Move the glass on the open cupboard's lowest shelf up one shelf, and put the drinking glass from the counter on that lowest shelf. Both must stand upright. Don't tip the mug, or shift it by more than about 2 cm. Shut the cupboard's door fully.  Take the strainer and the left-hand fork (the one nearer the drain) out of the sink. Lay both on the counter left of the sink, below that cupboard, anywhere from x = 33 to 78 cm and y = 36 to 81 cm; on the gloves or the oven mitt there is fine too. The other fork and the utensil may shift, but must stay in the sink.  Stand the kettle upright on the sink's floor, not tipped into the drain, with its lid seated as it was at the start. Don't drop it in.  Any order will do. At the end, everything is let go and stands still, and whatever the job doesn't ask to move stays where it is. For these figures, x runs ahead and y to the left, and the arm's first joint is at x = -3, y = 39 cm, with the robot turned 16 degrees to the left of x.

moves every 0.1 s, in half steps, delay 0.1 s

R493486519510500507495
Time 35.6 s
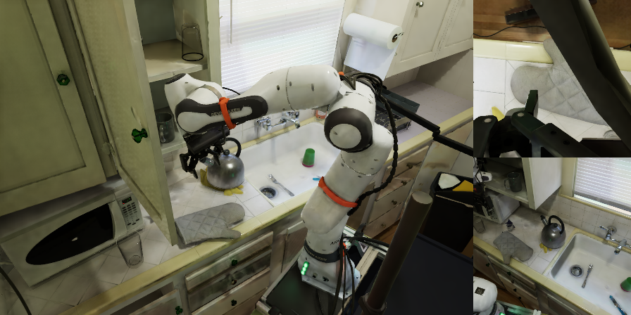C538 R474686466523597494420515442089e567601424

R484472537521502512495
R469442576541504525486
R461414606557506535490
R457392628569506541481
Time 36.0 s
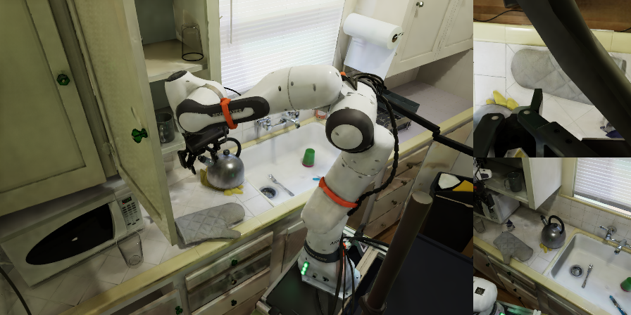C538 R468681474513599507418515444073e569601422

R458382635575508546489
R461382637577508547480
R462388635578508545489
R465394630576508544481
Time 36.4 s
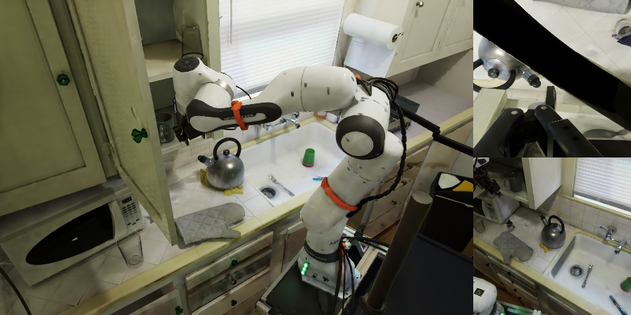C538 R460665493493592538414514451056e574602418

R465400625574508543490
R471414608564508538484
R477426591556506532493
R485444566541504525491
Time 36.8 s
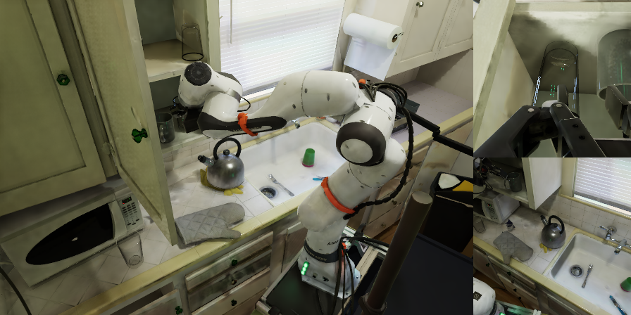C538 R453650512477570568409510459038e574603413

R490456548533504519500
R498472526521502512500
R503484513513502506500
R504492504507502504500
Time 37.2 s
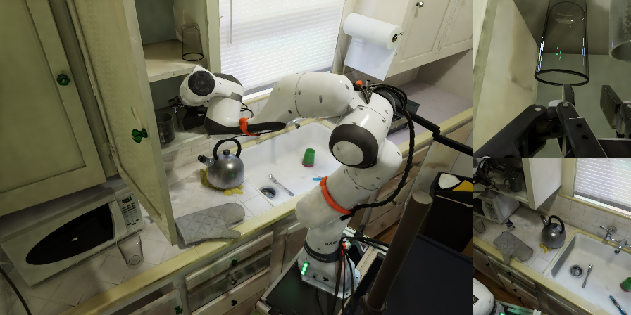C538 R450644520472557577408508461032e571603412

R506492501506502501500
R506492501506502501500
R508492502506500501500
R508494502
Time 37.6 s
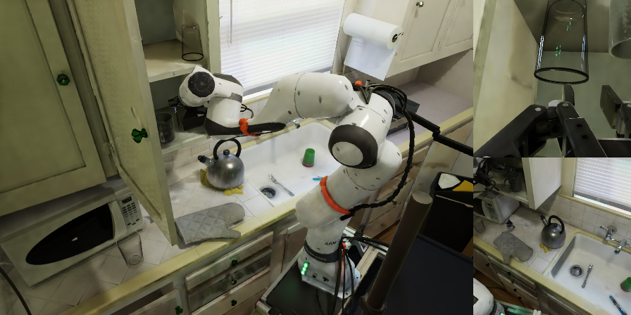C538 R450644520472556578408508462032e571603411

R508496502
R506500501
hold
hold
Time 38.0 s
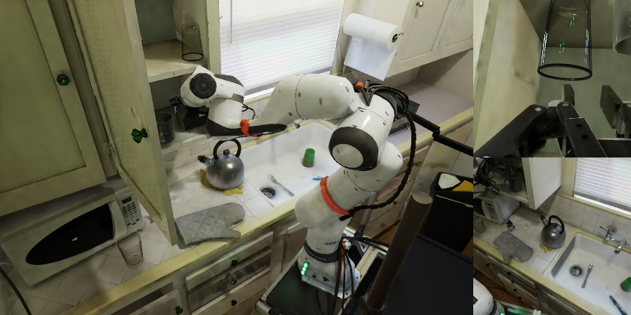C538 R451643520472555579408508462032e571603410

hold
hold
hold
R488504516504498502500
R477508533505496503500
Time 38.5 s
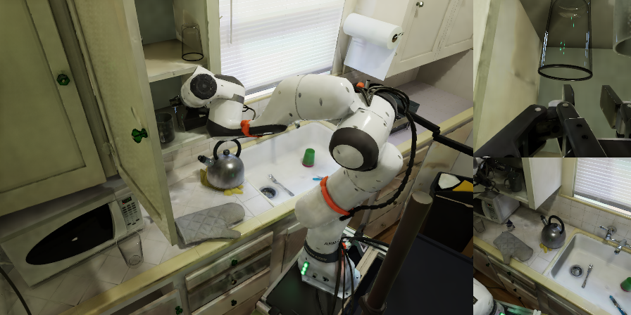C538 R451643520472554579408508462032e571603410

R460518558509492504500
R443528579510488507500
R432532593510484507500
R422530600510484507500
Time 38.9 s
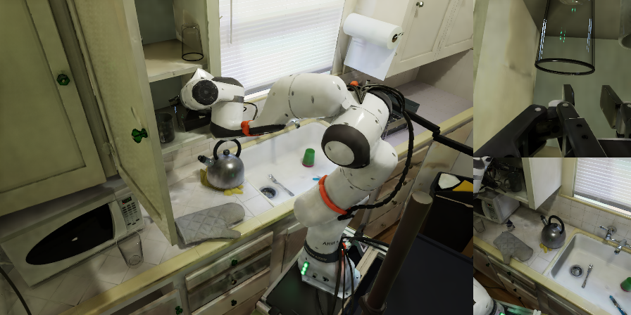C538 R448645527468548582409509459032e567603413

R424524592509484509500
R426518582509486509500
R438518563505490509500
R448518550501494507500
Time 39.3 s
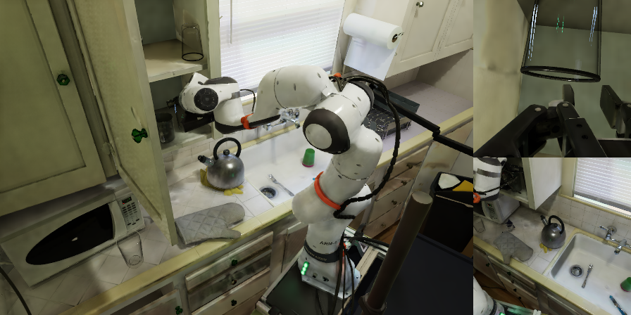C538 R441651539460542582413510452032e559602426

R458520535499496506500
R465520525
R473510518
R479502516
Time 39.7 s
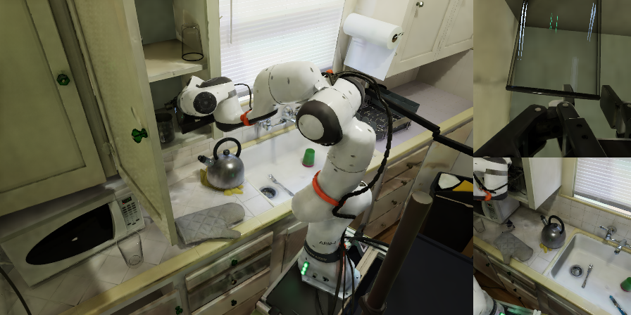C538 R438655542458541581413509451032e557602432

R482492514
R485492513
R487492513
R487492513
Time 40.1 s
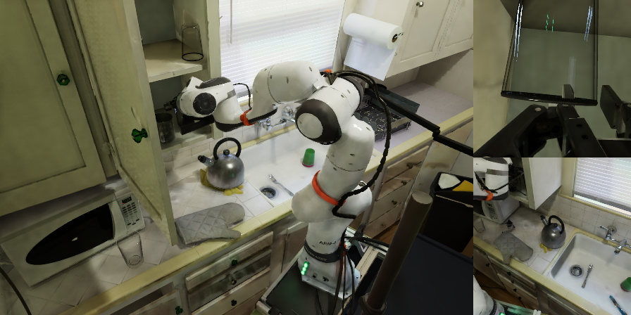C538 R437656543458541581413508451032e557602433

R489494513500502500468
R493496510500502500468
R496500507501502498471
R499500502501502498481
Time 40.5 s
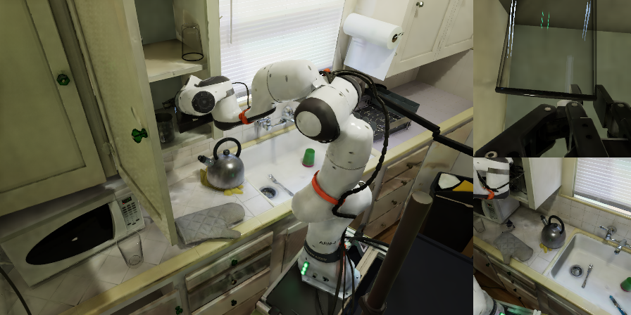C538 R435655544457541581413507451015e556602435

R506486492501502498491
R513472482501500498492
R534470450501500498492
R556470418501500498492
